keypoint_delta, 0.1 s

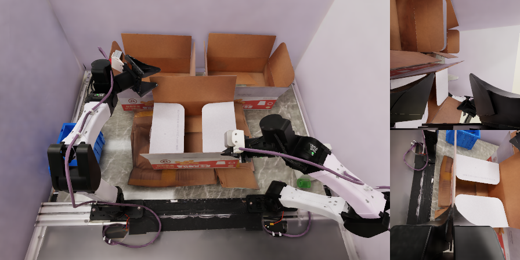R 113 654 299, -88 47 9, -5 -28 96, 2. L -128 629 592, 71 17 69, 25 -97 -2, 83. Camera 943, 3 86 50, 100 -4 0

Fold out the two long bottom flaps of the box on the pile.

R500500500500499504500502496 L500500500498502502501494502
